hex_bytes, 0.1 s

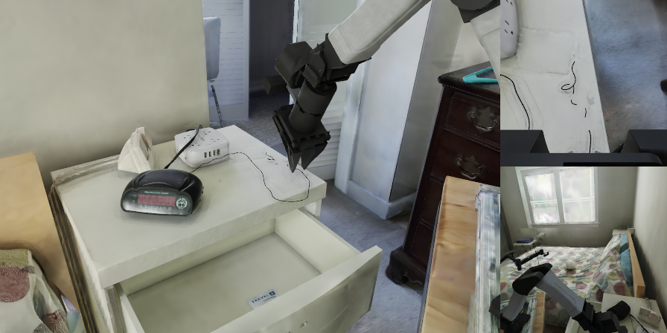R 100 401 724, -19 87 45, 91 -1 42, 25. Camera 617, 0 49 87, 100 0 0

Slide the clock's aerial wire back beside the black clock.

7F7807803800800800A3B
